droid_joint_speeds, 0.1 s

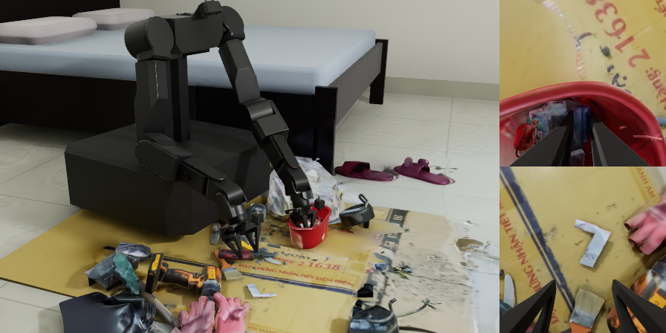R joints -15 14 2 -62 -16 -7 51, 476 -337 106, 45 -10 -89, -21 -98 0, 59. L joints 36 12 -34 19 21 3 -29, 510 -35 47, 39 -23 -89, -34 -94 9, 17. Camera 1288 -1537 898, -52 78 -34, 83 56 0

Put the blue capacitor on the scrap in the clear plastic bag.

[0.00, 0.00, 0.00, 0.00, 0.00, 0.00, 0.00, 0.40, -0.11, -0.08, -0.01, 0.38, -0.03, 0.06, -0.20, 0.89]
